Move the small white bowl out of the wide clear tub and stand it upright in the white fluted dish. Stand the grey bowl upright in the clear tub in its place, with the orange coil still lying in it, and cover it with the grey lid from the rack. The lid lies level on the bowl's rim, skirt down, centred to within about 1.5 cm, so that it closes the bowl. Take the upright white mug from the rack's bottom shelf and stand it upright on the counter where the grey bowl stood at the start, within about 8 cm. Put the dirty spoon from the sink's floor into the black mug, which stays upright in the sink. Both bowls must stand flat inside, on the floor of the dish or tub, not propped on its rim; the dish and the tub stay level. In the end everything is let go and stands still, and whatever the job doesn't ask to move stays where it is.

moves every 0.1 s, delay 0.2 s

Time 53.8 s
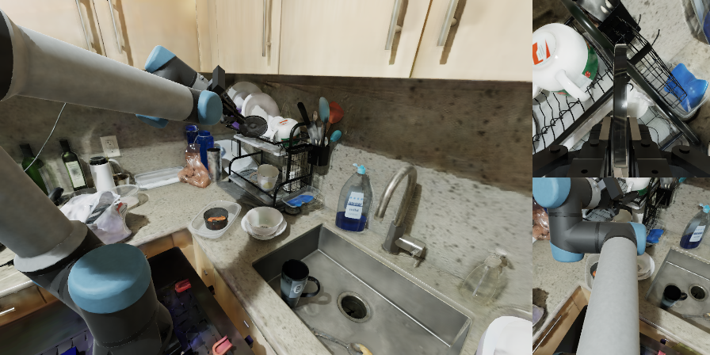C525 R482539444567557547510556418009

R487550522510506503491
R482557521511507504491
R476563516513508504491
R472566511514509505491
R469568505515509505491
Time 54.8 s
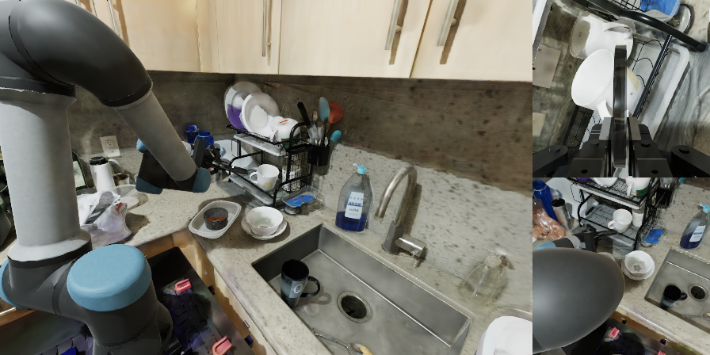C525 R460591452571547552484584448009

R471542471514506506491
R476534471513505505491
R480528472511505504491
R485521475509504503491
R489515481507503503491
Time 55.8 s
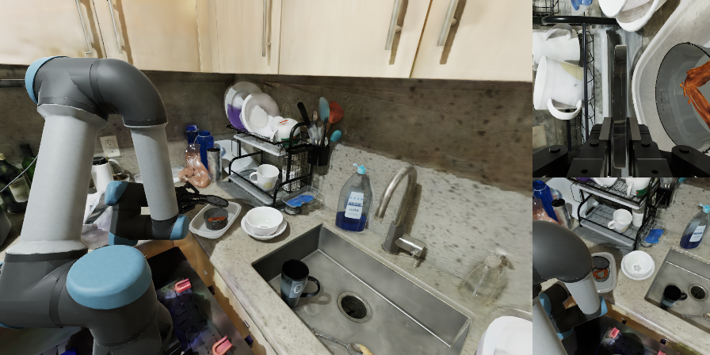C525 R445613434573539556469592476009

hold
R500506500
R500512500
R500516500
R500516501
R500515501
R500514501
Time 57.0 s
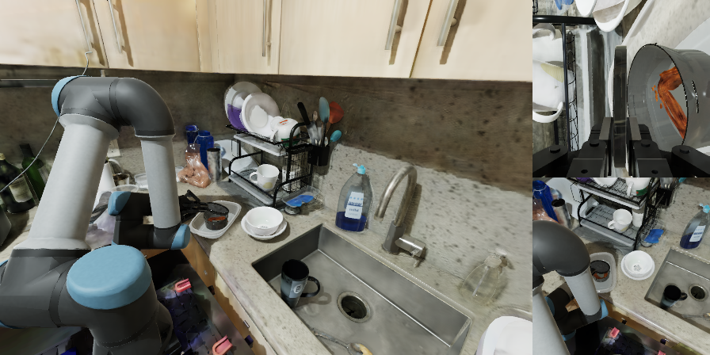C525 R445623434573539556469592475009

R500502500
R500502500500500500514
R500502500500500500507
R500502500500500500507
hold
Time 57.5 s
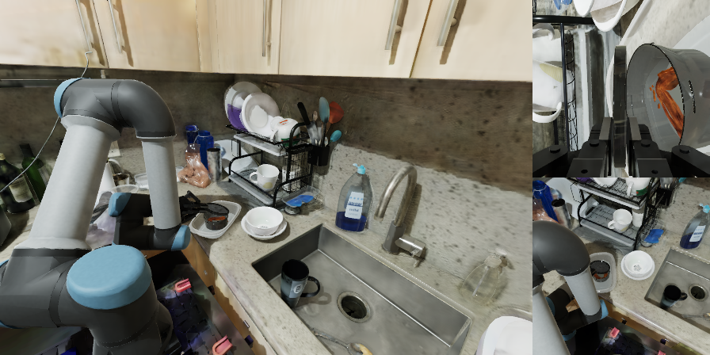C525 R445623434573539556469592476017

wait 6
R497500498
R495500496
R493500494
R493500494
R492499494
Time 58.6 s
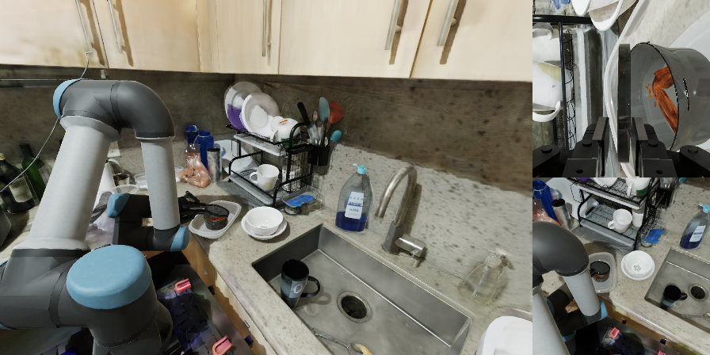C525 R443623433573539557469592476016

R492498494
R494493494
R496489495
R497485497
R497484497
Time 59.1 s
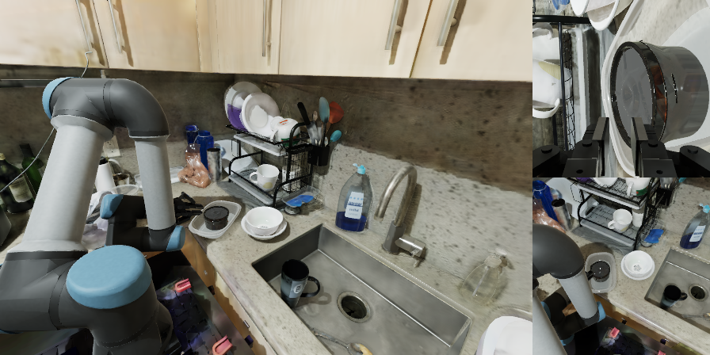C525 R440622431573539557469592476016

R498483497
R498483497
R498483498
R497483498
R499489498
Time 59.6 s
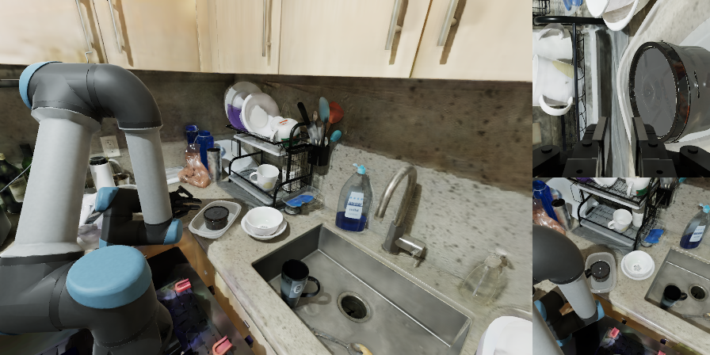C525 R439615430573539557469592476016

R500495498
hold
hold
hold
R501500502499500500500
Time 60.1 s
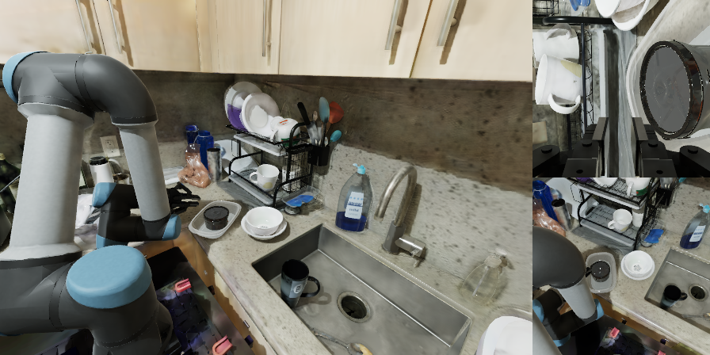C525 R439612430573539557469592476016

R503501509496499498500
R506502519491498495500
R510503530487497492500
R515503539483496491500
R519502546480495490500
R524501550476495489500
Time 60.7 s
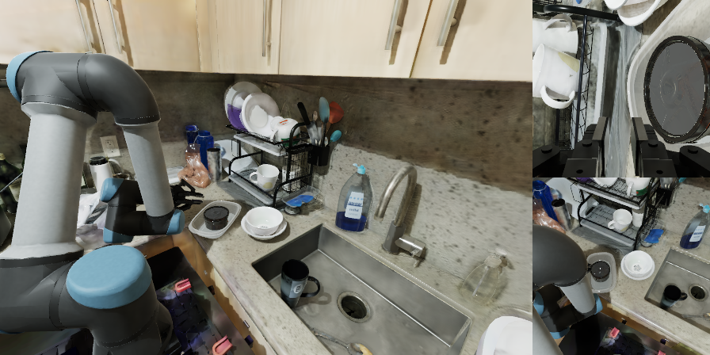C525 R442613439574541553478590461016

R528498553475494489500
R532494555473493489500
R535490554473492489500
R537486552473492490500
R539484547474492491500
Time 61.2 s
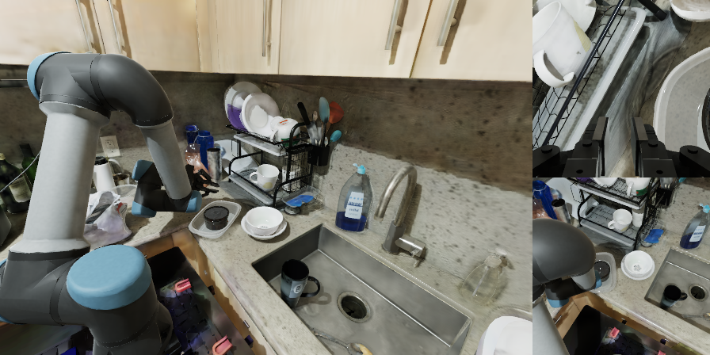C525 R453613461577547544496572431016

R539483542475492493500
R537482536476493493500
R533483530479494495500
R528483523483495496500
R523487517488495498500
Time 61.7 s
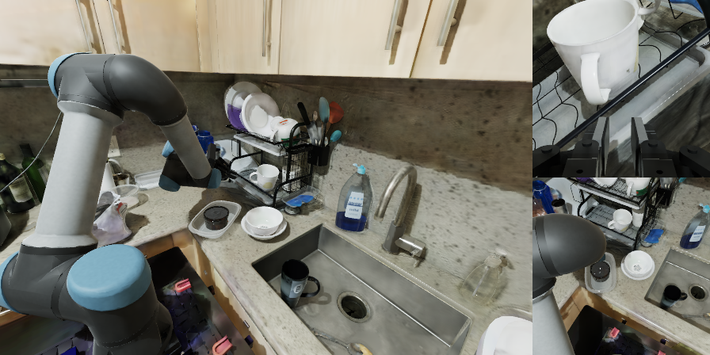C525 R470606480579552533513538408016

R514491510493497498500
R507495505497499499500
R502497501
hold
hold
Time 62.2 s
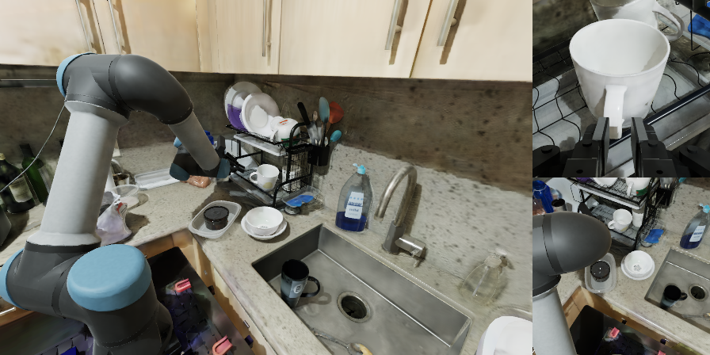C525 R477602486579554529519523405016

hold
hold
R504502503501501500524
R507506506501503500524
R510509508501504500523
R510510507500504500510
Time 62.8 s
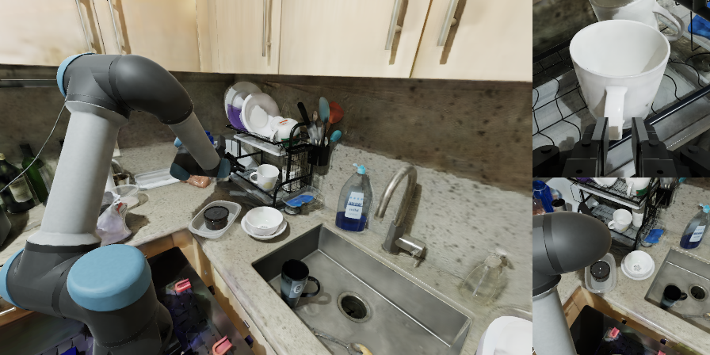C525 R478603487579554528518524405029

R511510506500503500500
R511511506500503500500
R512511506
R512511505
R513510504500501500500
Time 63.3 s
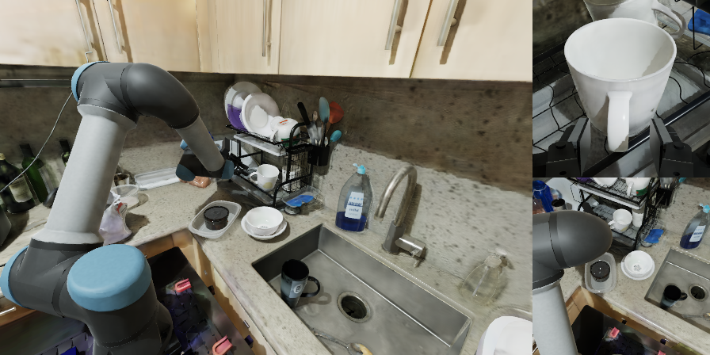C525 R483606490581554525513524404040

R513511504
R512510504
R510509503
R508507503
R506507502
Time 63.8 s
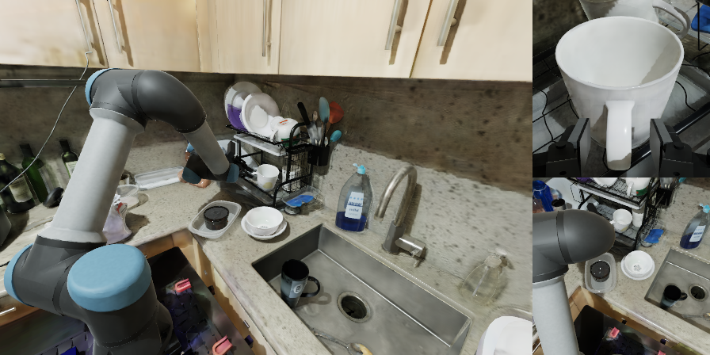C525 R488610492581554524512525404040

R504505502
R503504501
R502503501
R502504501
R501503501500500501460
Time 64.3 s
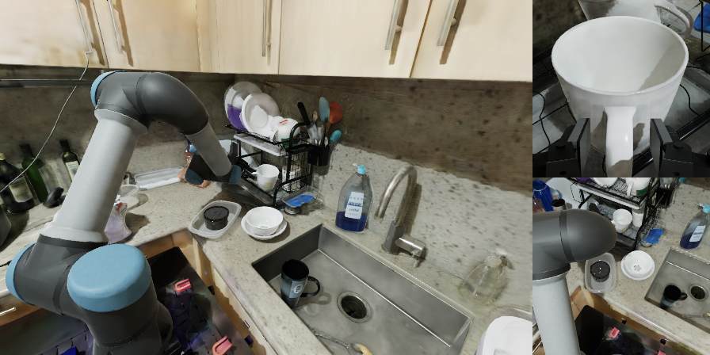C525 R490611492581554524512525404040

R500503500500500501460
R500502500500500500461
R500501500500500500476
R500501500500500500486
R500501500500500500486
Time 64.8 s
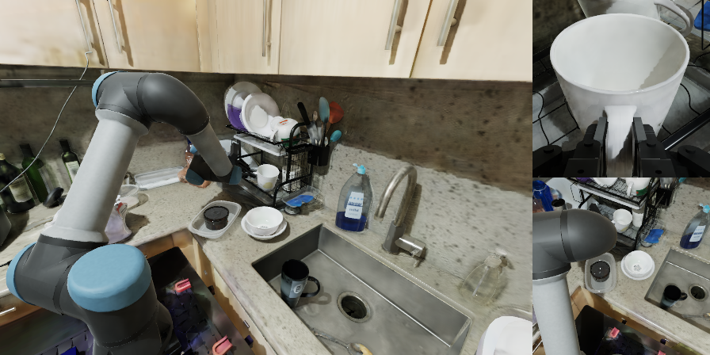C525 R490612492581554524512525404014

R500501500500500500486
hold
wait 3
R500496500
R500490500
R500486500
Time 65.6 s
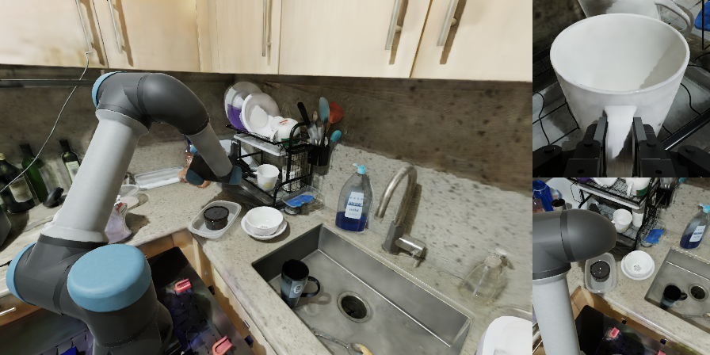C525 R490612492581554524512525404014

R500483500
R500482501
R501481501
R501481501
R500480501
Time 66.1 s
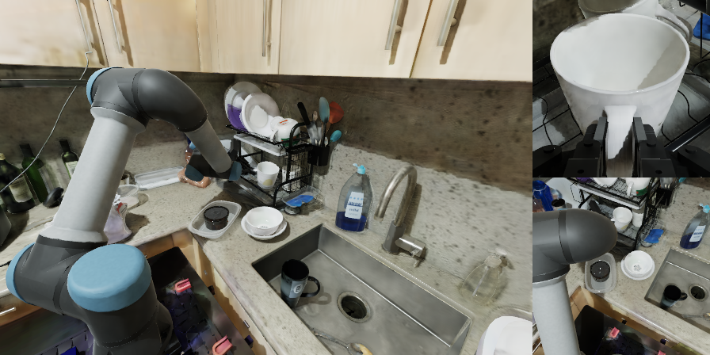C525 R490606492580555524512524404014

R500480501
R500480501
R500485501
R500490501
R500493501
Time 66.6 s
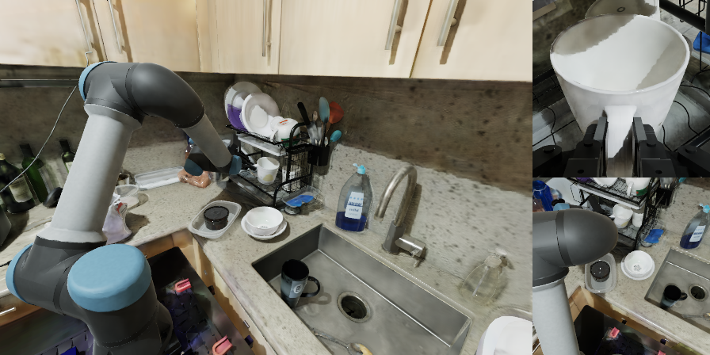C525 R490601492580555524512524404014

R500494501
R500495501
R500498500
hold
hold
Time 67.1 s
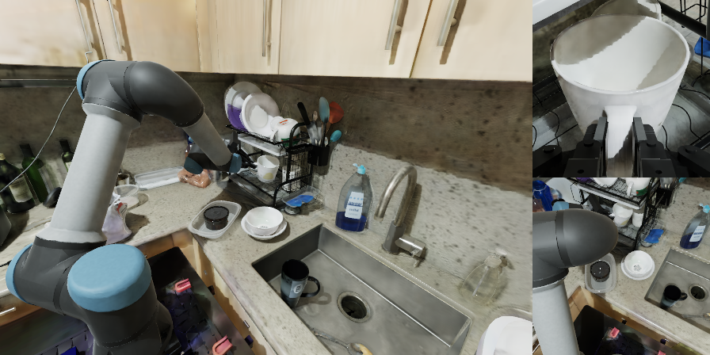C525 R490599492581554524512525404014

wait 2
R486496496499494501490
R454489485496482503490
R425483473494471504490
R429485472494473504490
R462492484497485502490
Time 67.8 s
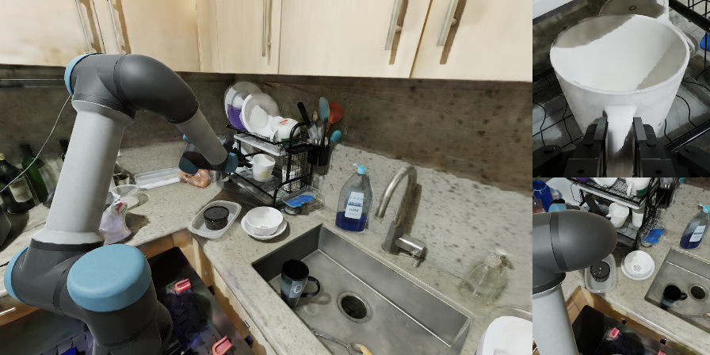C525 R477596488573558536529521407014

R490498496499496501490
hold
hold
hold
hold
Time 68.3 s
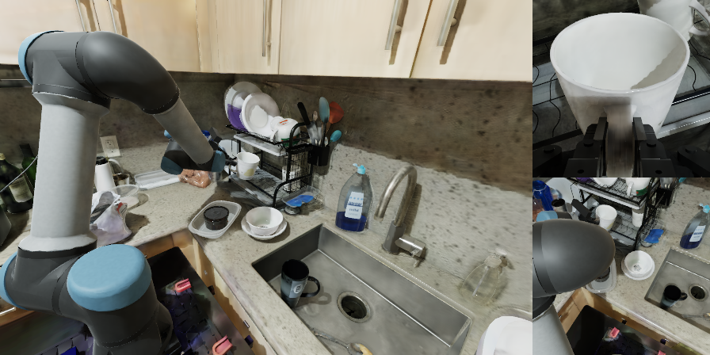C525 R467593484567560544540520411014

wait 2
R494505500500497500490
R479514502499490500490
R456525502497480501490
R432535501496470500490
R412539495496462499490
R398539487497456496490
